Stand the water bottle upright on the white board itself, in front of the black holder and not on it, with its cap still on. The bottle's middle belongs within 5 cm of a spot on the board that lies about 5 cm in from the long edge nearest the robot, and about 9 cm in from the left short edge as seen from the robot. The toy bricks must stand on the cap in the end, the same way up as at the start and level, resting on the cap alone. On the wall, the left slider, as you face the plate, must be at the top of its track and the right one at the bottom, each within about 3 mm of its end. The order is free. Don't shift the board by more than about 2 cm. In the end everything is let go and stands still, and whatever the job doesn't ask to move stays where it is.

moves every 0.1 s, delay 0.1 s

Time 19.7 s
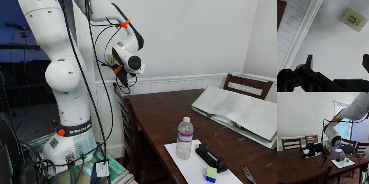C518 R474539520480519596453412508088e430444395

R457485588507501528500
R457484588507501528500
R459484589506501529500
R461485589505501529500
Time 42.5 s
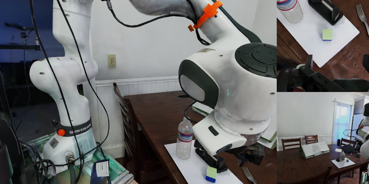C518 R561583338521587544589501455088e472452365

R498497500
R497497500
R497497500
R497497500
R497497500
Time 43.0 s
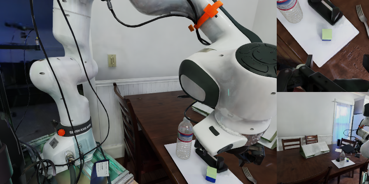C518 R561583338522587544589501455088e472452365

R497497500
R497498501
R497499501
R497500502
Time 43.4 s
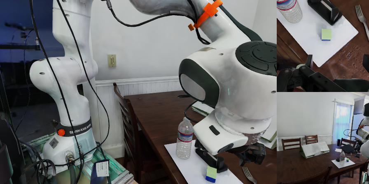C518 R561582338522587544589500455088e471452365

R497500502
R498500501
hold
hold
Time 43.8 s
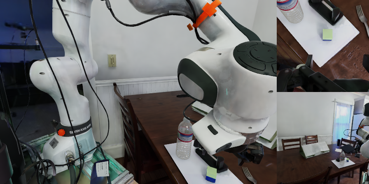C518 R561582338522587544589500455088e471452365

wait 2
R500504500503500498500
R500507500505500497500
R500515500510500495493
R501522501515501493493
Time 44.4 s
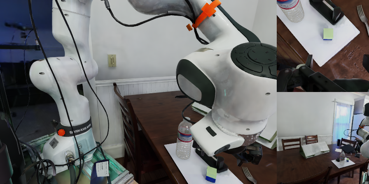C518 R559583338523586546590500456087e471452364

R504530502518501492491
R506536502520502491500
R511538504520501491494
R516539506520501490500
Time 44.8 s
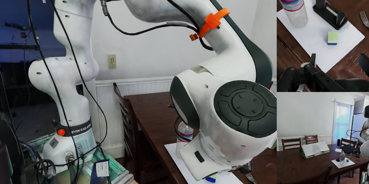C518 R556590339529575560590500455077e476456358

R520539508520501490494
R521540510520502490500
R523542514521502489493
R525544517521502489500
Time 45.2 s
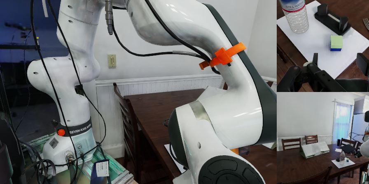C518 R557600343535560572590501455070e484466349

R528544522519502490494
R530543525518502491500
R530537526514502492494
R530531525512502493500
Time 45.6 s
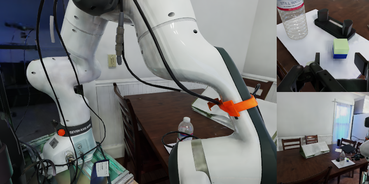C518 R561613352539544581590501456062e491479341

R528523521509502495500
R526517518507503496500
R523512513506503497500
R519509510505503497500
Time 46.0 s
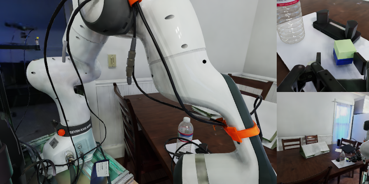C518 R565617358540539583590501456061e495485339

R516508505504503498500
R513507502503503498500
R512506501503503498500
R512506501503503498500
